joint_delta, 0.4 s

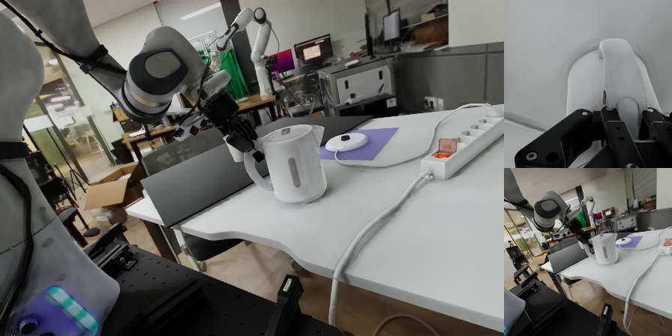R joints 81 31 -68 -154 26 170 60, 447 -47 124, 17 -37 -91, 92 39 2, 19. Camera 1 -415 307, 70 63 -34, 56 -78 -29

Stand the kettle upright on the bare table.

R497500503497505500488481
